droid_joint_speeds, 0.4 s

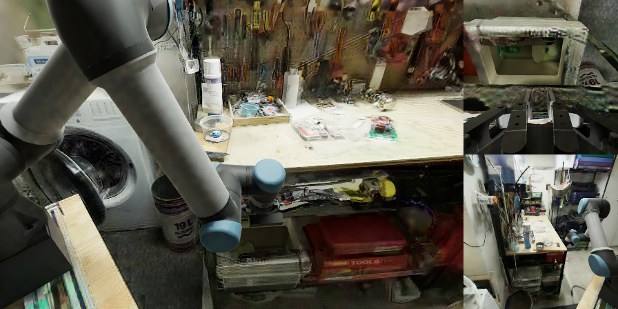R joints -225 -37 106 -155 -65 82, 572 -234 -165, 26 33 -91, -79 61 0, 20. Camera 163 -582 414, 55 63 -54, 75 -67 -2

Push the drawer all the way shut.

[0.01, 0.00, -0.01, 0.00, 0.00, 0.01, 0.76]
